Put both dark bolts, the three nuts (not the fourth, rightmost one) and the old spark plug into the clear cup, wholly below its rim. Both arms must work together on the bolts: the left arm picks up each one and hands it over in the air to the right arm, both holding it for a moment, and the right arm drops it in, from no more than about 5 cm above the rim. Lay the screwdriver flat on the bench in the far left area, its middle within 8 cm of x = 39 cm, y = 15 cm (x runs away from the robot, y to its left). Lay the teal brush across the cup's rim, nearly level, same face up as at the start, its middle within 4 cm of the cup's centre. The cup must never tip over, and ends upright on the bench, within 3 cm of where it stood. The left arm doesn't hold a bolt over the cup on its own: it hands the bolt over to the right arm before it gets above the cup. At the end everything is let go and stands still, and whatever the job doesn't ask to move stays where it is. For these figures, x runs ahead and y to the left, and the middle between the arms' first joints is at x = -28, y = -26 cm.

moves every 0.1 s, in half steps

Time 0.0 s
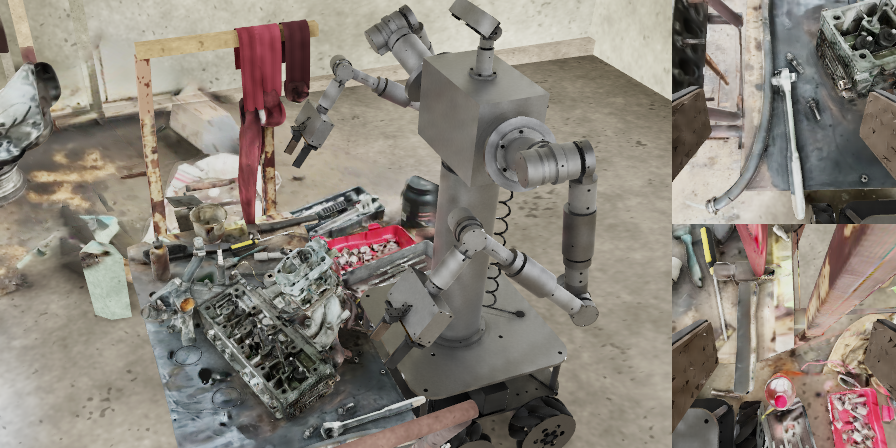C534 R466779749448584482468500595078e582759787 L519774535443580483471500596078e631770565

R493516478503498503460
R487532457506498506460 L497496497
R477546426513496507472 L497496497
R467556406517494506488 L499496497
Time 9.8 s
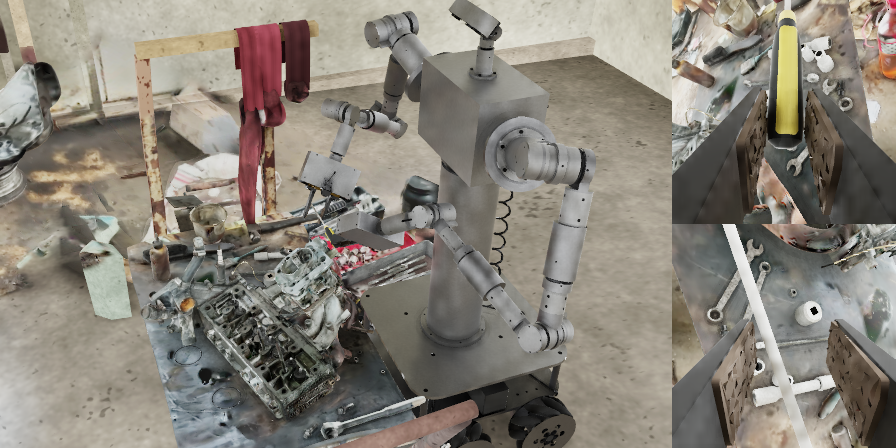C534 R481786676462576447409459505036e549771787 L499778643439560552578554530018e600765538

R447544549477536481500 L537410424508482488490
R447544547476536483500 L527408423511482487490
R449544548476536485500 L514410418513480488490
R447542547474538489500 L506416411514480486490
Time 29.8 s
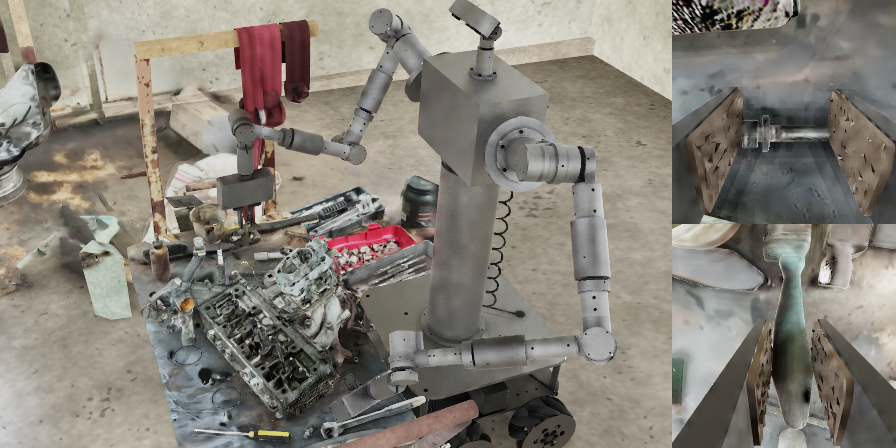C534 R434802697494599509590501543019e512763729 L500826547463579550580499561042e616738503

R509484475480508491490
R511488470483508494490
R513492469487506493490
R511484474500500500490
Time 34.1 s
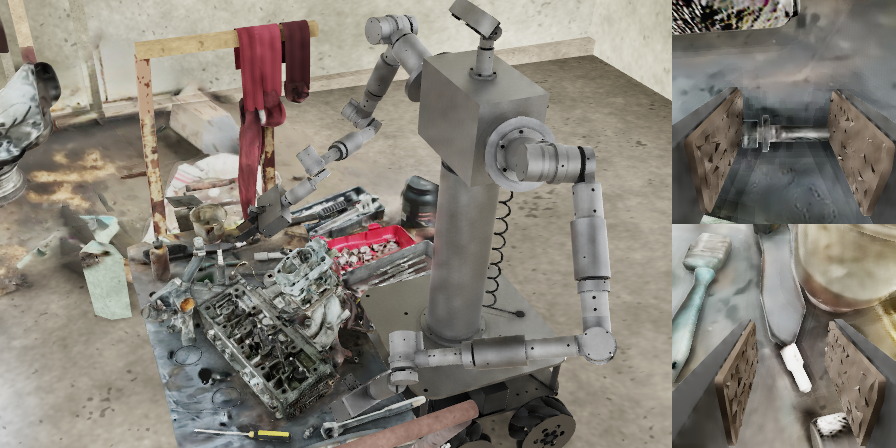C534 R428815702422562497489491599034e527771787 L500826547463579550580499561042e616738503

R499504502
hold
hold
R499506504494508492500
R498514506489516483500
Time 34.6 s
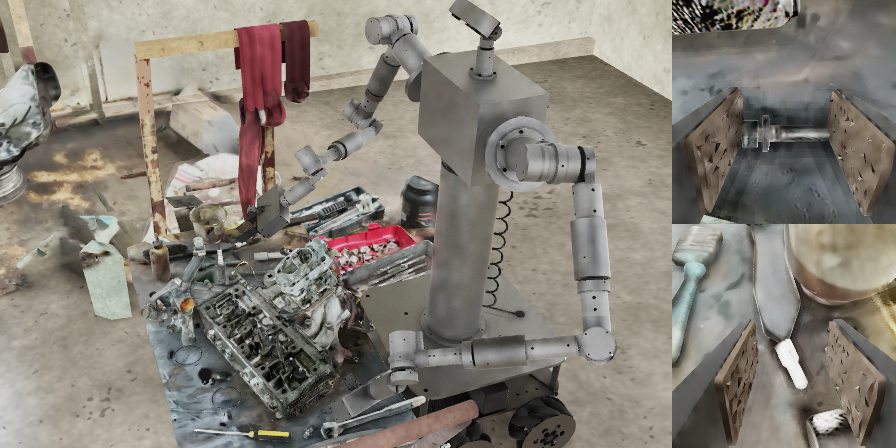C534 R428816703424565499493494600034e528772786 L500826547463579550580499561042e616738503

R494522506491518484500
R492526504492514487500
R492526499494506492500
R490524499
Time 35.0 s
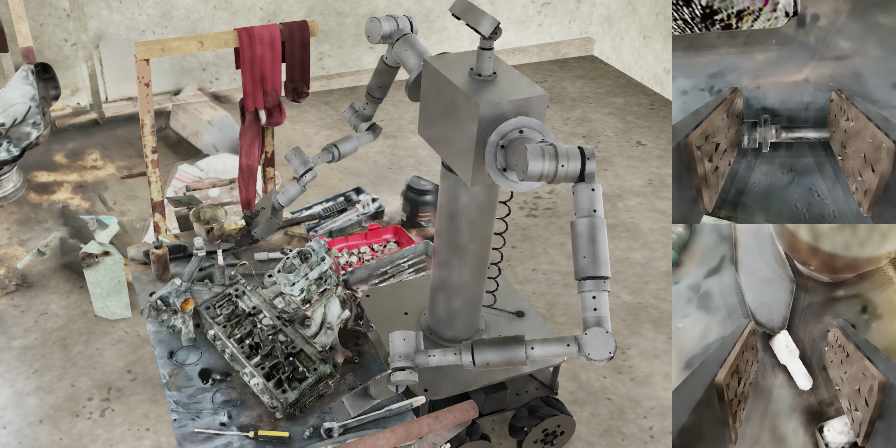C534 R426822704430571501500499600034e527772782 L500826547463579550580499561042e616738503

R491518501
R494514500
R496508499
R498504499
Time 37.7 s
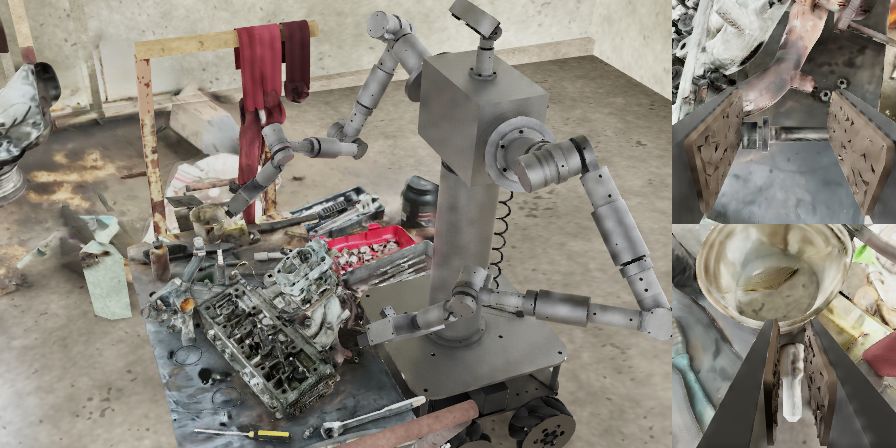C534 R421798707448579534552498585011e512770750 L515794572443569544579532552042e645731510

R439466517493554491490 L511450614493510527490
R436490520493550491490 L501460617495510528490
R436512524492548493490 L495468623495512528490
R455532520491538495490 L482484625495514526490
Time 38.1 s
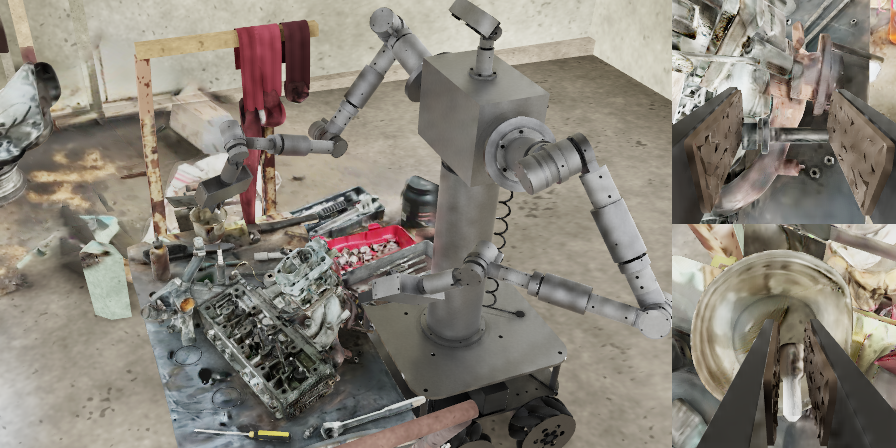C534 R409798712468584545580498560011e498761737 L515787598433558546575551543042e650745527

R471548515491528495490 L473500626496514522490
R484546509494518498490 L465506623496514522490
R494542504496510499490 L463508623499514521490
R496534505 L457508623500514519490
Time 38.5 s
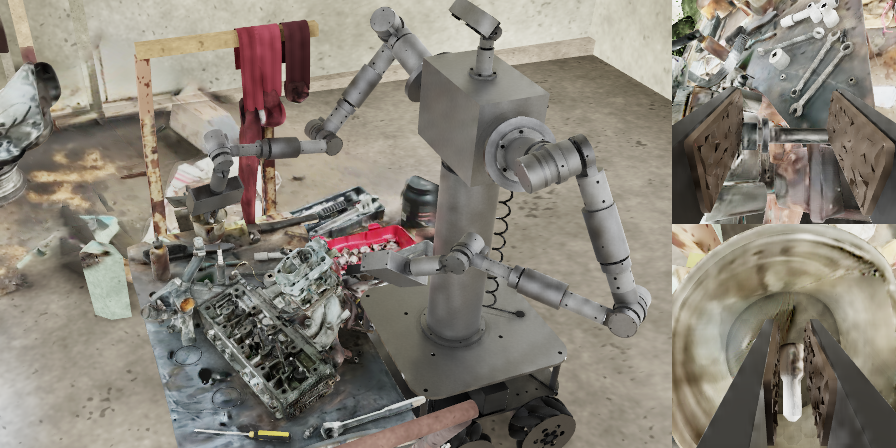C534 R406808714476586545587498550011e495758735 L507789624430549552569563534042e643758544

R496526505 L453508623498514516490
R499512504 L453508617500514513490
L456510612502516511490
L461508592503516510490e414526508
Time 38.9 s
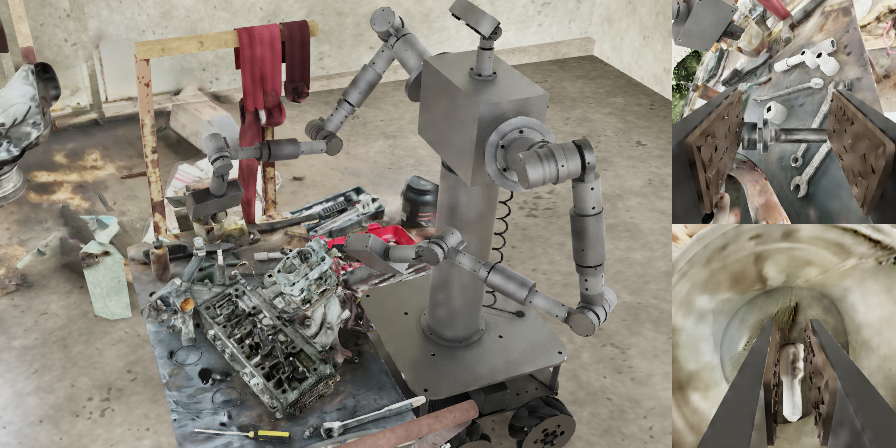C534 R406810714476586545587498550011e495758735 L498792649432542560567570526042e629768554

L465508575504516506490e415518495
L473504554502512505490
L479502537501508503490
L489500519e470502494
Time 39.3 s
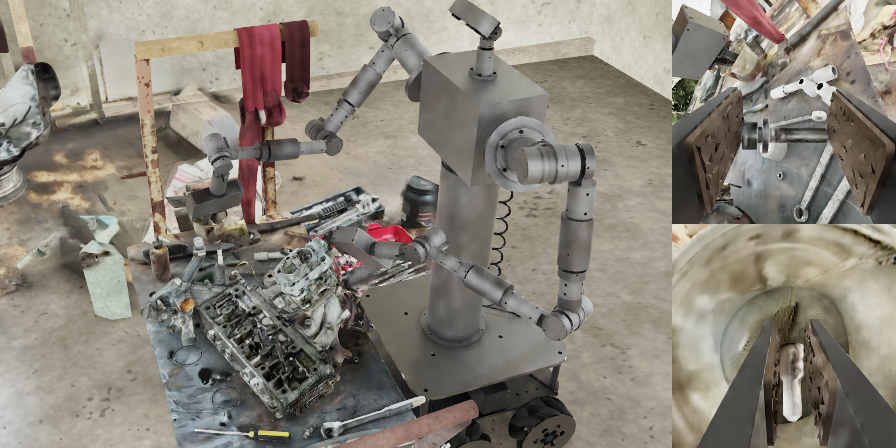C534 R406810714476586545587499550011e495758735 L493793659436539566567571523042e616770554

L496498505
hold
hold
hold
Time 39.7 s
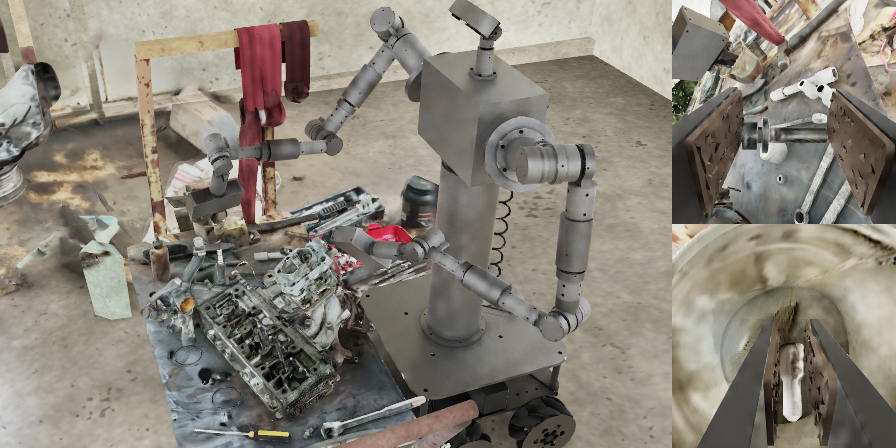C534 R406810714476586545587499550011e495758735 L493793659436539566567571522042e615770553

R500500500500500500518
R500498500500500500518
R504474495500498500507
R506450489499496502500
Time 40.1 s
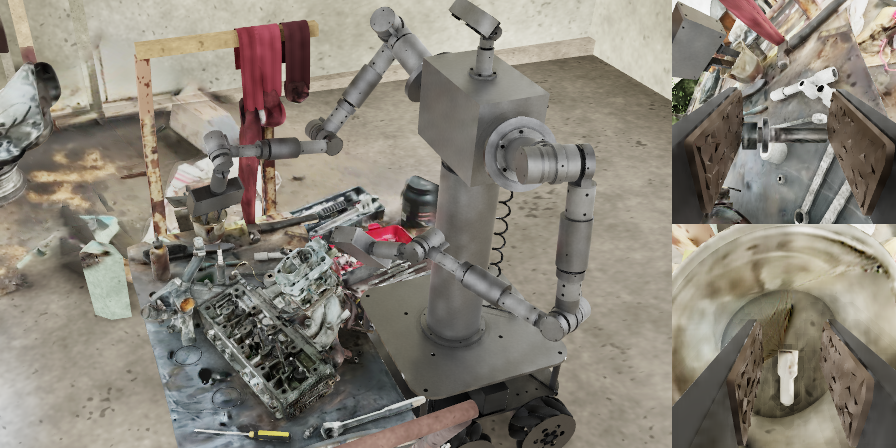C534 R406807714476586544586499550029e496759736 L493793659436539566567571522042e615770553

R524434481501478509500
R540422472503458516500
R565450466502448520500
R583480463499444521500
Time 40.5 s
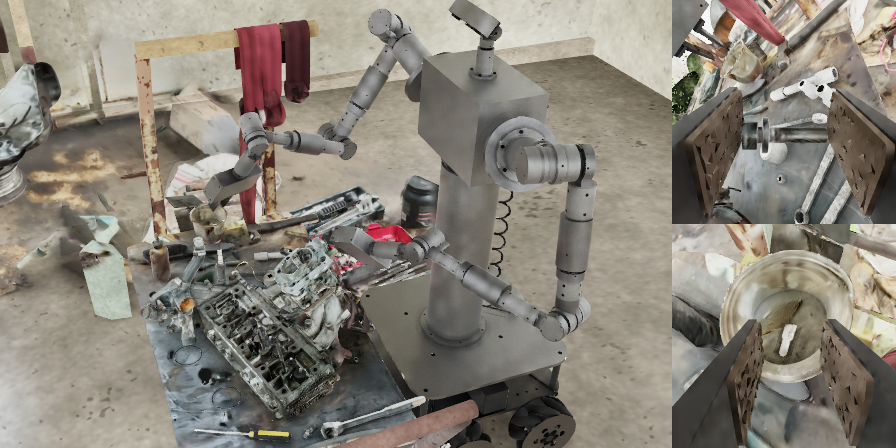C534 R416792707451581533565509576029e508767745 L493793659436539566567571522042e615770553

R592492462495442520500
R592494462493442519500
R594498461490442518500
R596500462488442515500
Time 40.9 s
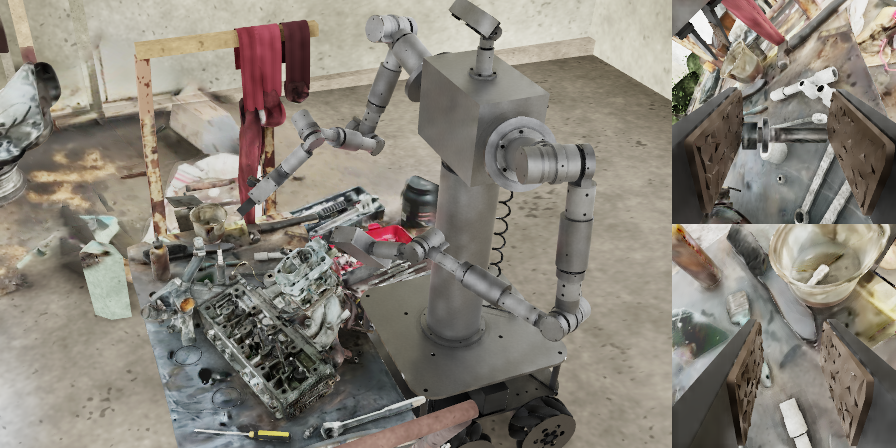C534 R435790696432573500523522595029e530774767 L493793659436539566567571522042e615770553

R595498465486444514500
R595498465485444514500e573478636
R597498466483444511500e555462638
R597498464482444509500
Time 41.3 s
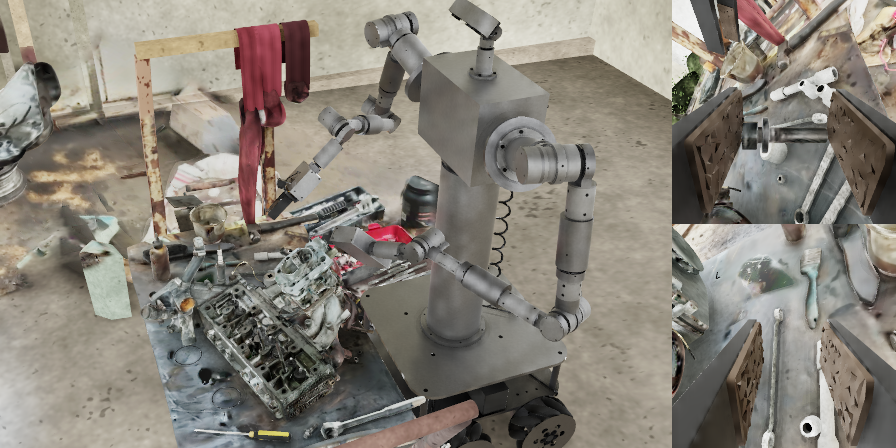C534 R456788687433563461479534591029e542768796 L493793659436539566567571522042e615770553

R599498465483446507500
R597498466483446505500
R596496462480444502500
R595494464479444499500
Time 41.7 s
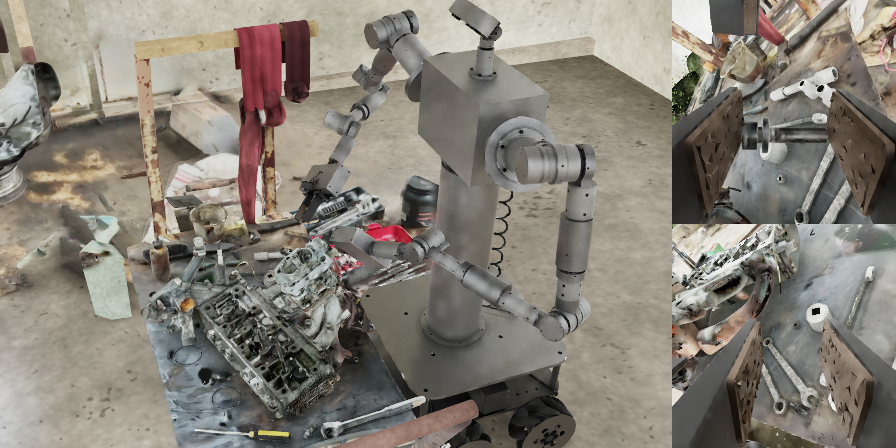C534 R477786678455552427443546568029e533754820 L493793659436539566567571522042e615770553

R590496462482450498500
R582496459484452498500e388444530
R559502453486464497500
R536510453491476497500
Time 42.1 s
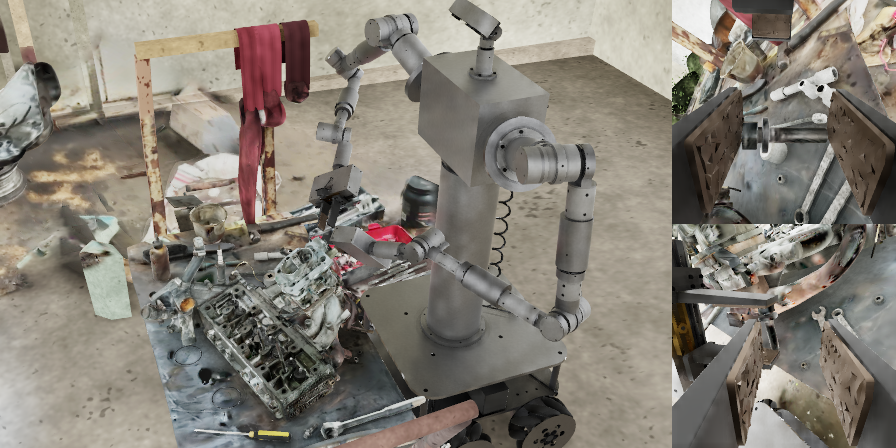C534 R492787668481543412427554542029e513745826 L493793659436539566567571522042e615770553

R519510458496486499500
R502510465
R500506481
R502500494
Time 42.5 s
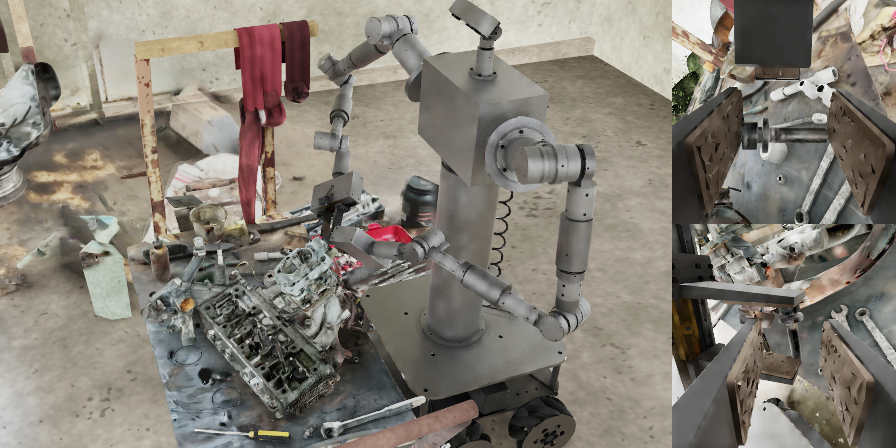C534 R494788663485542411426555539029e507748821 L493793659436539566567571522042e615770553

hold
hold
R498508489
R494518475
R495518471
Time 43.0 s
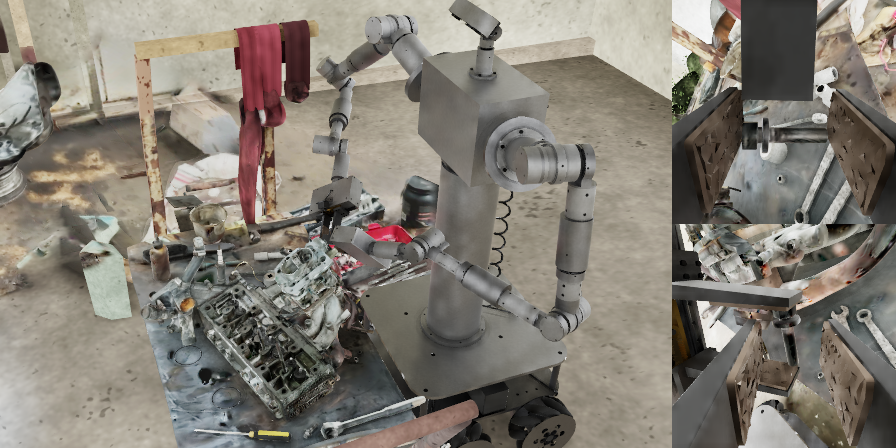C534 R493790659484543411426554539029e507750818 L493793659436539566567571522042e615770553

R495514471
R498510476
R498508482
R499504491
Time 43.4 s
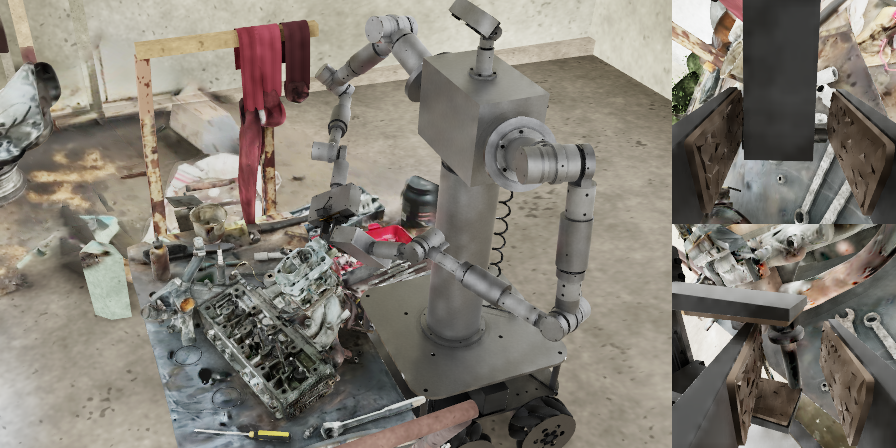C534 R492793655484542411426555539029e506753814 L493793659436539566567571522042e615770553

hold
hold
hold
R500500500500498500471
R500500500500498500471
